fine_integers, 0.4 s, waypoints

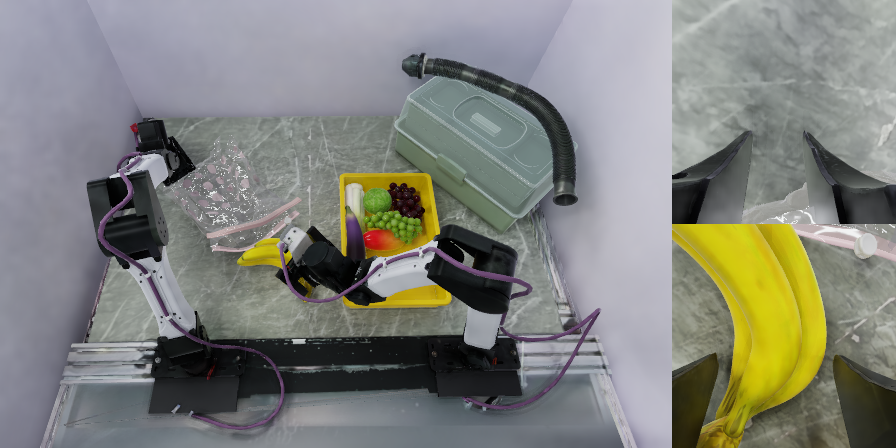R 218 85 42, 58 63 -52, 79 -58 19, 87. L 489 412 54, 64 19 -74, 51 -83 22, 40. Camera -206 22 942, 51 -2 -86, -2 -100 1
21837,8460,4230,-21771,-12516,-13488,8725,48922,41202,5391,27704,9095,11193,3957

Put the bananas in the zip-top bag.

22628,9457,3635,-21583,-12370,-13502,8382,48924,41203,5392,27691,9097,11223,4000
